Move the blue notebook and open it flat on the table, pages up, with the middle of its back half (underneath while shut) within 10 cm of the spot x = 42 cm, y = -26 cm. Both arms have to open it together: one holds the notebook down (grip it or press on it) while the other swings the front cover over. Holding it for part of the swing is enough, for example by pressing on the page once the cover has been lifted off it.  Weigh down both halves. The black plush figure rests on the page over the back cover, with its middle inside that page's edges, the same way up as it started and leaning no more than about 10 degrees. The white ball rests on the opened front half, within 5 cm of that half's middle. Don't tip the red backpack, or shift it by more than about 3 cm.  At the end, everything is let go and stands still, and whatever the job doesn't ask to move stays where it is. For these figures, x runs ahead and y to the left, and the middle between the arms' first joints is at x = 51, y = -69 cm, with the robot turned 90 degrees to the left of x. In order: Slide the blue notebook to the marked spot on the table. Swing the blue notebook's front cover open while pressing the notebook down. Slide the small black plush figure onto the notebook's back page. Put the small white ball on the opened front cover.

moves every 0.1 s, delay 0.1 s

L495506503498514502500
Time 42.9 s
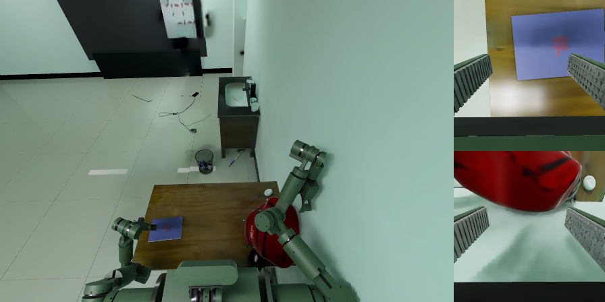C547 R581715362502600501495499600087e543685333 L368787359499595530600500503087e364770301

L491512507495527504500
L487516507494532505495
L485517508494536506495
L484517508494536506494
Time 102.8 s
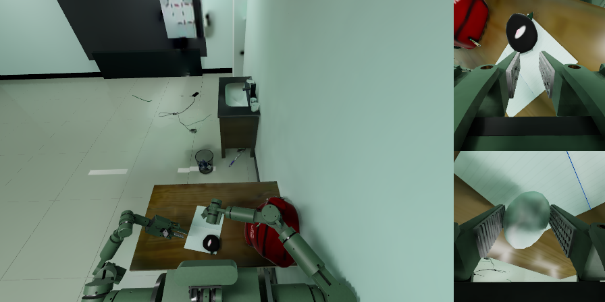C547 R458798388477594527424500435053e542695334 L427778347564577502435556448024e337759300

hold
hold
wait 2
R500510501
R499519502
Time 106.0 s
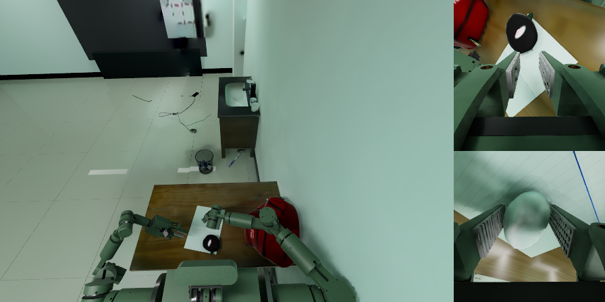C547 R457812388477594527425501434053e541708333 L427778347564577502435556448024e337759300

R500500500
R500500500
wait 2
R500500500500500500522
R500500500500500500522
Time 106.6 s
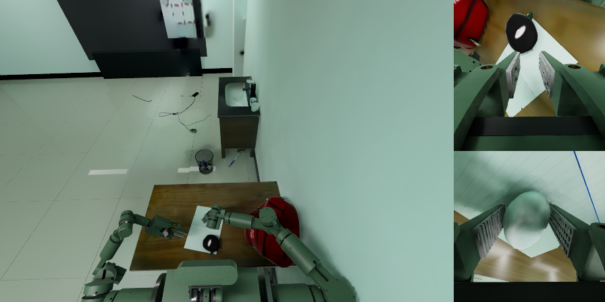C547 R457812388477594527425501434055e541708333 L427778347564577502435556448024e337759300

R500500500500500500517
R500500500500500500505
hold
hold
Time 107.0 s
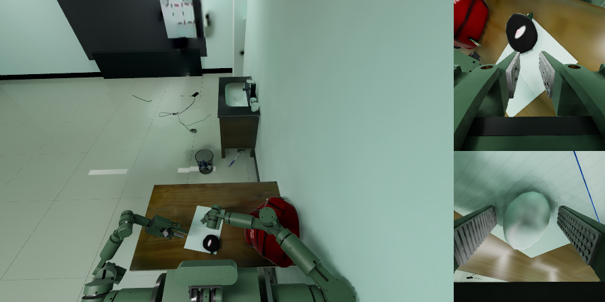C547 R457812388477594527425501434073e541707333 L427778347564577502435556448024e337759300

hold
R502489498
R503478496
R504472497
R504470497
R504459497
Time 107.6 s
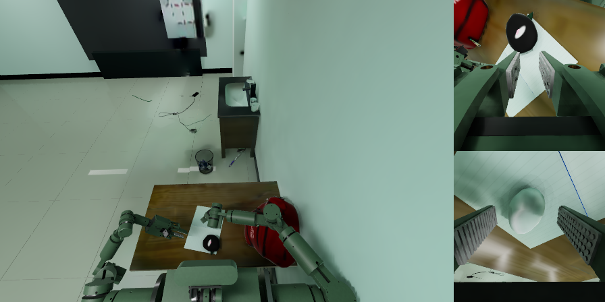C547 R459803386478594526425501434073e545700335 L427778347564577502435556448024e337759300

R504449496
R503456498
R502467499
R501483500
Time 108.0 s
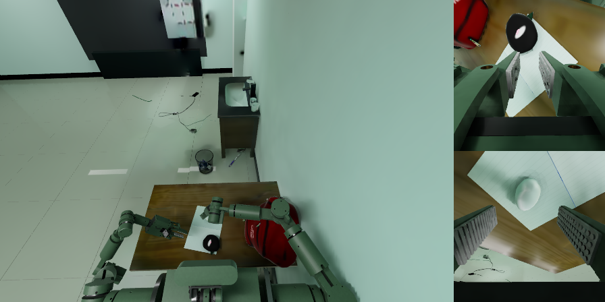C547 R460784384478594526425501434073e549689336 L427778347564577502435556448024e337759300

R500496501
hold
hold
hold
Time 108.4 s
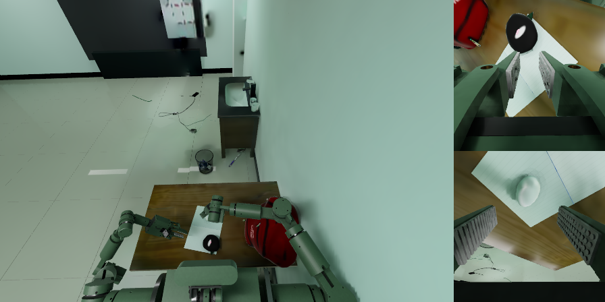C547 R461782384478594526425501434073e550687336 L427778347564577502435556448024e337759300

hold
hold
hold
hold
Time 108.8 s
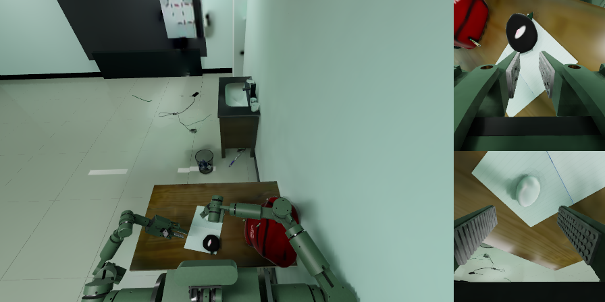C547 R461782384478594527425501434073e550687336 L427778347564577502435556448024e337759300

hold
hold
hold
hold
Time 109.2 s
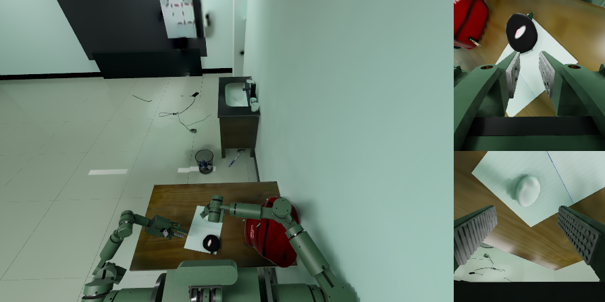C547 R461782384478594527425501434073e550687336 L427778347564577502435556448024e337759300

hold
hold
hold
hold
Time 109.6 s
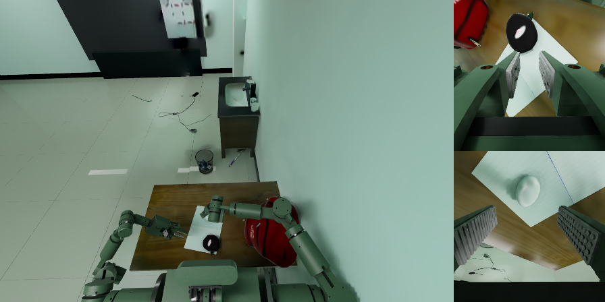C547 R461782384478594527425501434073e550687336 L427778347564577502435556448024e337759300

done
